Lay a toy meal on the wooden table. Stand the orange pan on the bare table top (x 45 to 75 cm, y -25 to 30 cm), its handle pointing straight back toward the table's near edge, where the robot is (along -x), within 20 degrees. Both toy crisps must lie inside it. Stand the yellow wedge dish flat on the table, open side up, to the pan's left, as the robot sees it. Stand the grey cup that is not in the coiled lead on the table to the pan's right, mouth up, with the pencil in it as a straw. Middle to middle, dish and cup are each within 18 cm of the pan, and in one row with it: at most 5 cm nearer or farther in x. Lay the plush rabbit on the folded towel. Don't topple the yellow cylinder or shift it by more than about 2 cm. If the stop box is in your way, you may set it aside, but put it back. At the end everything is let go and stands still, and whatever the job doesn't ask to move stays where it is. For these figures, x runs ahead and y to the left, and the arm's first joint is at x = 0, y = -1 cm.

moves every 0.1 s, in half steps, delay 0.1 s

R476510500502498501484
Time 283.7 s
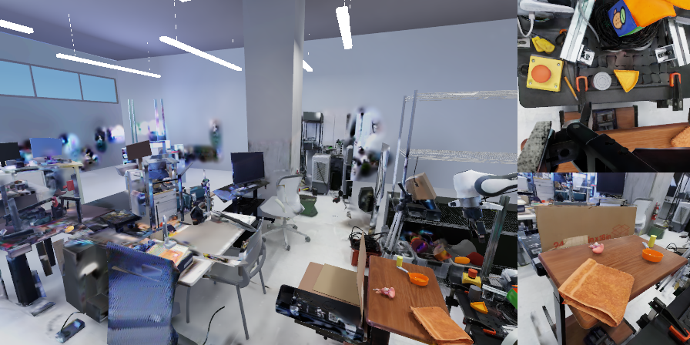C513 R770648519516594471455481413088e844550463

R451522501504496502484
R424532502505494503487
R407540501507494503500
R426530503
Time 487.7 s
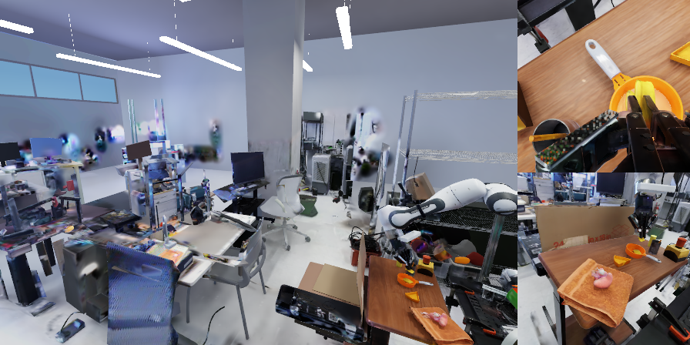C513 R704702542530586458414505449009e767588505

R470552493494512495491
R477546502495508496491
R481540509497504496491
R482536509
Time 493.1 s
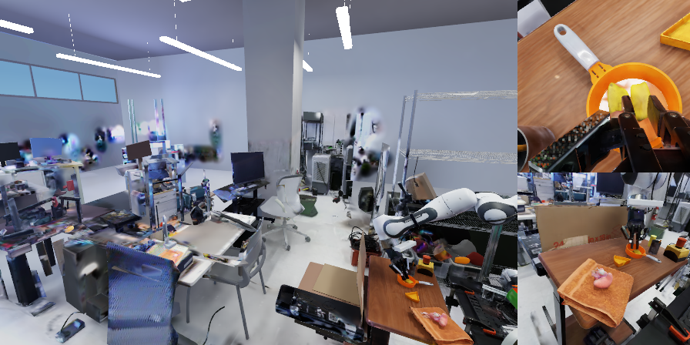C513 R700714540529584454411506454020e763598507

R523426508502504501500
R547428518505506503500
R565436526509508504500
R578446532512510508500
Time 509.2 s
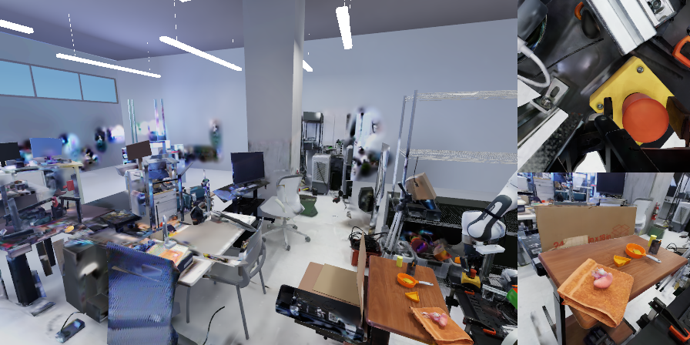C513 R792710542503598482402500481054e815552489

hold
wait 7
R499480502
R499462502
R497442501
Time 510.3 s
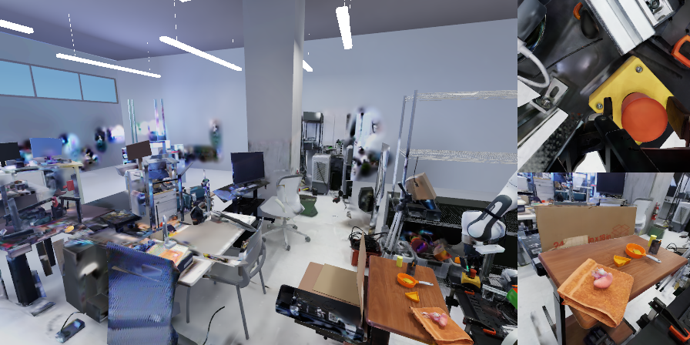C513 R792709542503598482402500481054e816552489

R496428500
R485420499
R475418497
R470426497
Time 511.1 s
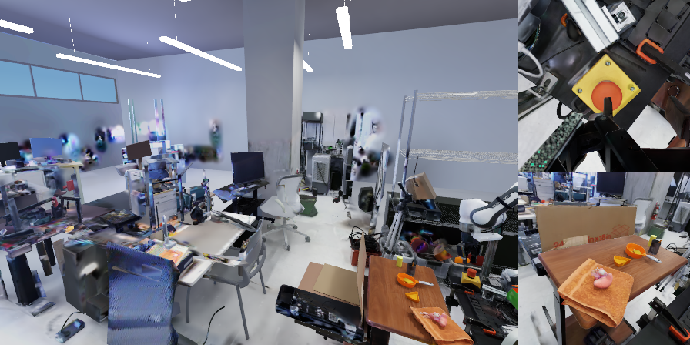C513 R784692542501598482402498482054e829549478

R506496501
R508498502
R508498502
R505498503
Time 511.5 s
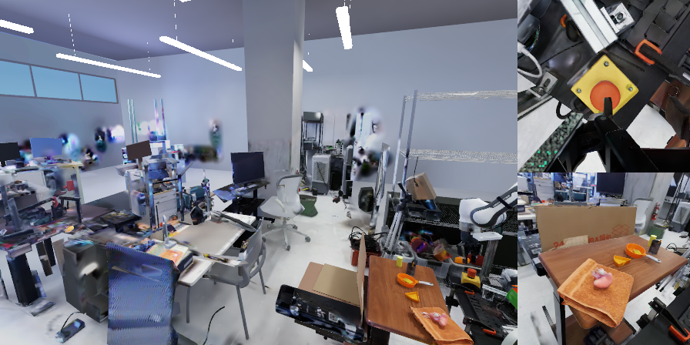C513 R784691542502598482402499482054e830549477

R504498502
hold
hold
hold
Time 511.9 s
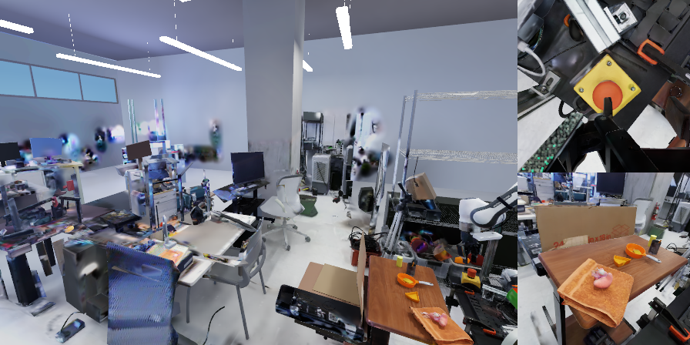C513 R784691542503598482402500481054e830549477

hold
hold
hold
hold
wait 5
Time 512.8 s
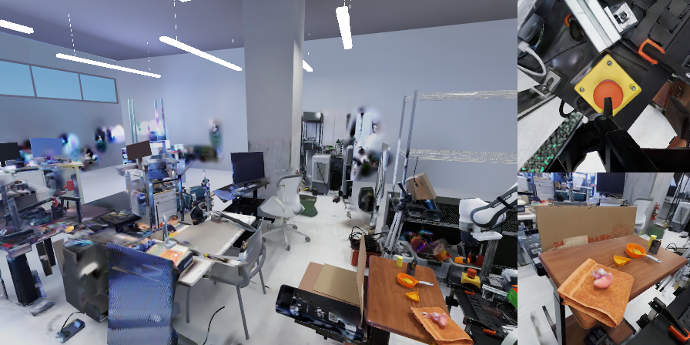C513 R785691542503598482402500481054e830549477

hold
hold
hold
hold
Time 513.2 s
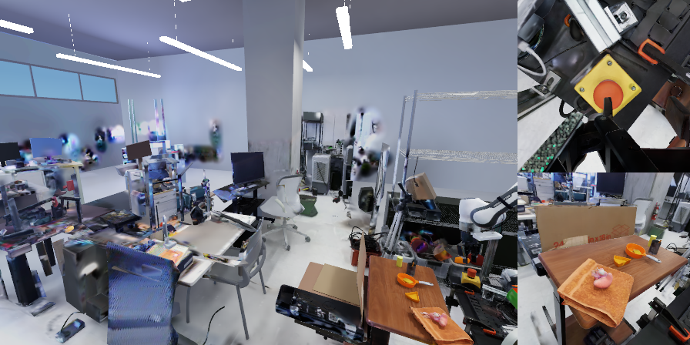C513 R785691542503598482402500481054e830549477

done
